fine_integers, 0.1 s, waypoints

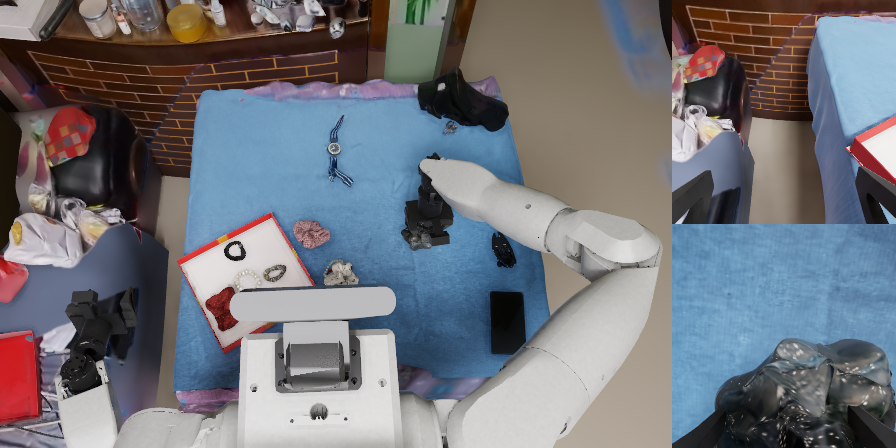R 537 -262 63, -22 -2 -98, -11 99 0, 61. L 382 482 160, 93 0 -37, 0 -100 0, 89. Camera -35 -30 1343, 43 0 -90, -5 -100 -2
53731,-26164,6305,1536,-29150,193,6142,38161,48156,15986,26017,-34,17547,8905

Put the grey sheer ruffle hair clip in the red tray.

53810,-20735,7591,-1740,-29171,-149,5668,38154,48111,15956,26043,-40,17544,8905
